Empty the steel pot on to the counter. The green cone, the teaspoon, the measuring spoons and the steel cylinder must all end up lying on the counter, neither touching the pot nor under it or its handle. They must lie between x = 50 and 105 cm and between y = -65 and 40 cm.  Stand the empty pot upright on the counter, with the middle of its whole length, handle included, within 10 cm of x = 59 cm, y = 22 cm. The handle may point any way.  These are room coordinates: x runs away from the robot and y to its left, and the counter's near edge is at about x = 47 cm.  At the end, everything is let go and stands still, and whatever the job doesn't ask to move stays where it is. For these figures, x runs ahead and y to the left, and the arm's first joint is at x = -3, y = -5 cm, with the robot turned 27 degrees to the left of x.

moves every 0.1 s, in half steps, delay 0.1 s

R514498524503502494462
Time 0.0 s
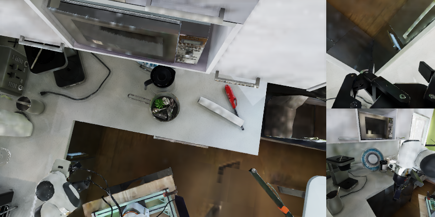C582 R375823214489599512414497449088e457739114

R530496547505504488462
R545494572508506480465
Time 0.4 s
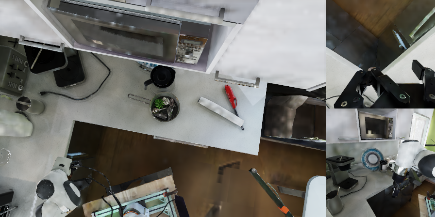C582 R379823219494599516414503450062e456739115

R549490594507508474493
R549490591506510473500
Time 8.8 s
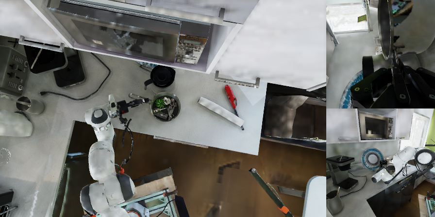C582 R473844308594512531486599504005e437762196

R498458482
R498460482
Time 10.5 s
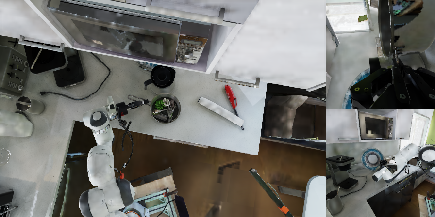C582 R473839305594513532486599503005e438758192

R500504506
R500504506
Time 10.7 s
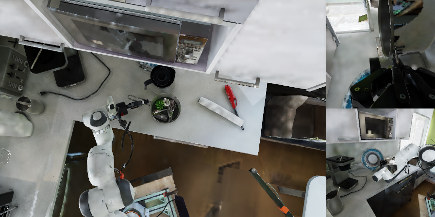C582 R473838305594512532486599503005e438758192

R500504506
R500504506
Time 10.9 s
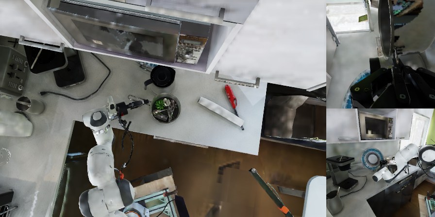C582 R473839305594512531486599503005e438758192

R500502506
R499500504
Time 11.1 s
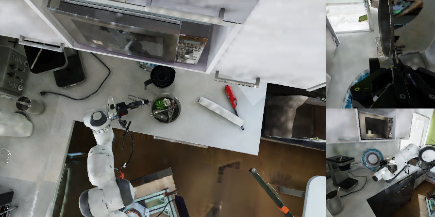C582 R473839305594512531486599503005e438758193

R499500504
hold
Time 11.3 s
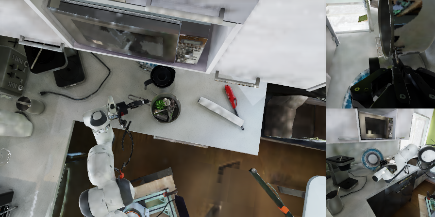C582 R473839305594512531486599503005e438758193

hold
hold
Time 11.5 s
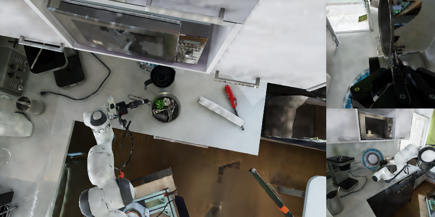C582 R473839306594512531486599504005e438759193

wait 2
R505484494503498508496
R512470490506496520496
R522450485510490534496
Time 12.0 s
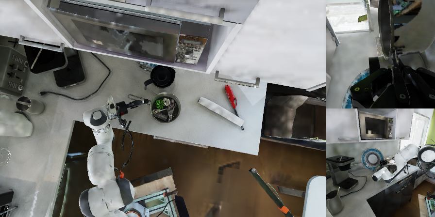C582 R473839306594513531485599504005e438758193

R533434479512486546496
R543424469513482553496
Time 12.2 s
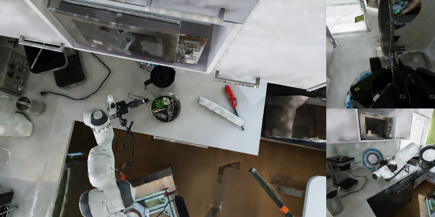C582 R474836307592521533475597507005e440754189

R548418457514482556496
R546422456512480558496
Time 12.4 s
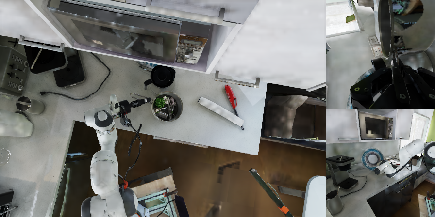C582 R478830306588532536463592509005e444749181

R543430453512480558496
R542440454512480558496
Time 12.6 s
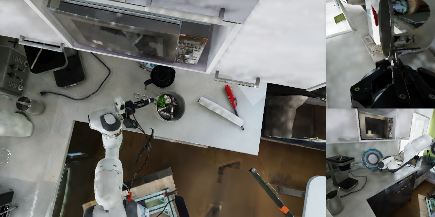C582 R483824305581543540450586510005e447744173

R541446456512480558496
R541454459511482559496
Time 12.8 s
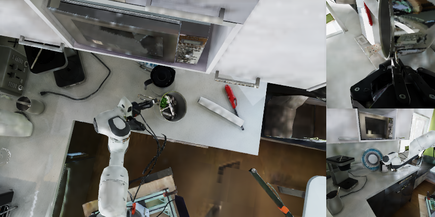C582 R487821303573553543438578509005e449741166

R540456463511482559496
R540458469512484558496
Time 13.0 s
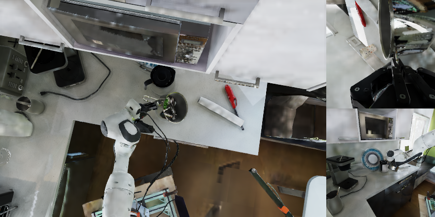C582 R492819301563562545427568508005e451739161

R539460476514484559496
R540464483515484557496
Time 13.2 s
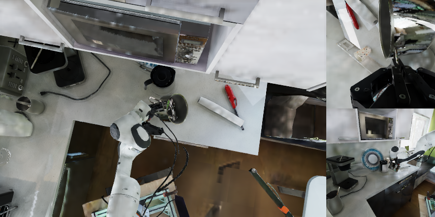C582 R495818299556569546420560506005e453738158

R543464488517486559496
R548468492519488556496
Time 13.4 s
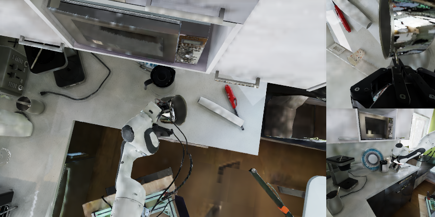C582 R500817297540578548410544502005e454738156

R552468496519490556496
R554472501519492553496
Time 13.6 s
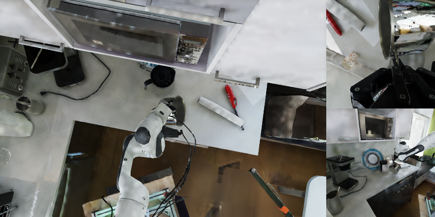C582 R504818296526583549405530499005e455738155

R558474508519494553496
R560482512515498552496
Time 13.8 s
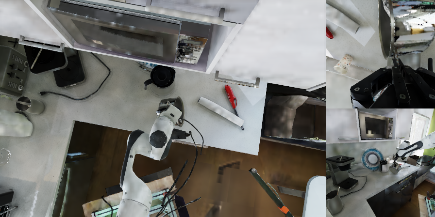C582 R507818294512585551401516496005e456738155

R565488521513502550496
R569486528511506551496
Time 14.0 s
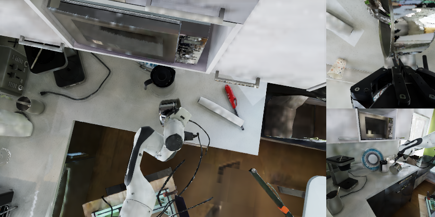C582 R509818293498585552400502493005e458738157

R575484531509510549496
R579482529506512549496
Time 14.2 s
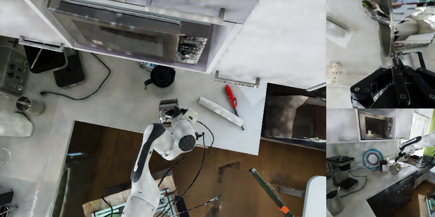C582 R512819293486584552401490491005e459740161

R580482528505514548496
R577486525503516549496
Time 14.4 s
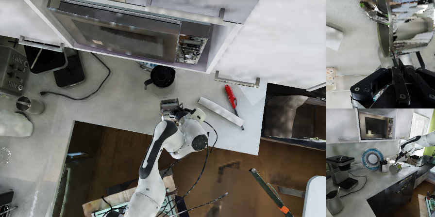C582 R515819294476582552403478490005e462741165

R575490525502516551496
R570498527502518551496
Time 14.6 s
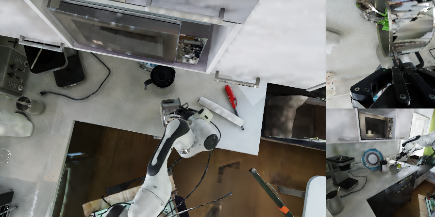C582 R518819294467579551406467490005e465744170

R569504526499518551496
R567510524499518551496
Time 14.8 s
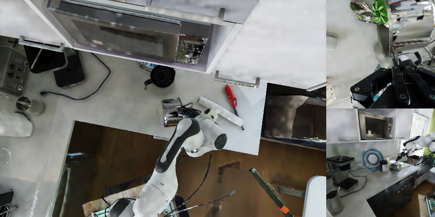C582 R520820295458575551411456491005e469747174

R565514521498518552496
R563518520498518552496
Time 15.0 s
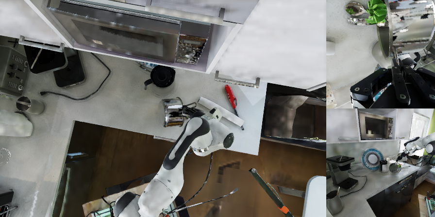C582 R522822295450570550416447491005e473750178

R562520519497518554496
R557524518495520555496
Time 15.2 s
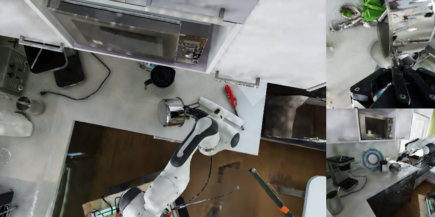C582 R524824295442564550422438490005e478754182

R554530518492520556496
R550536516491520557496
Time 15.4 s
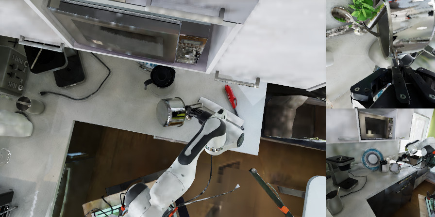C582 R526827295436558550429430490005e482759184

R546540515491518557496
R540546513488518557496
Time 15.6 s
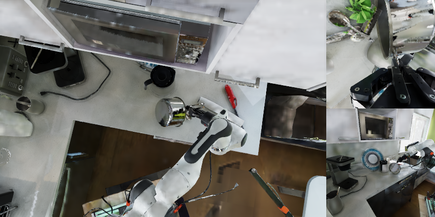C582 R526829296430551550437423490005e487764187

R537548510488518557496
R516522504488518546496
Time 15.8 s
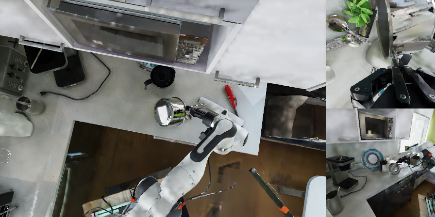C582 R526832296426545550444418491005e490767188

R497498500489516533496
R486478498488516525496
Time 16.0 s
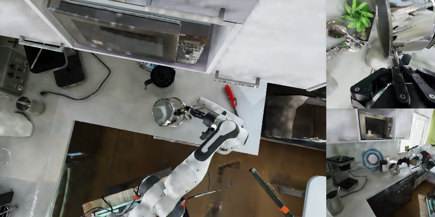C582 R525835296422538549452413491005e493771189

R487470496488518519496
R473452488488518516496
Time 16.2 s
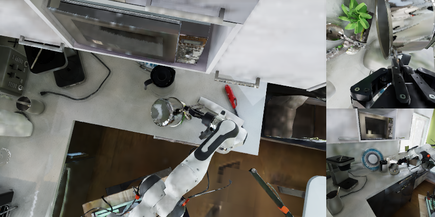C582 R523835297421537549453412490005e492771189

R460436482486520512496
R469442480486522512496
